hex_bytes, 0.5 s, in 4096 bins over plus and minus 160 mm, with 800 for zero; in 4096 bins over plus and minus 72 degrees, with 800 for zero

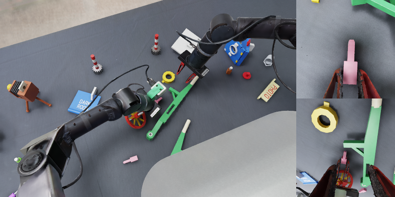R 127 665 384, -33 93 -13, 72 16 -68, 36. L 20 771 318, 36 87 33, 67 0 -74, 17. Camera 783, 0 91 41, 100 0 0

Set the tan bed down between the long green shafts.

8008008008008008009DA8098066EB80280D803B27
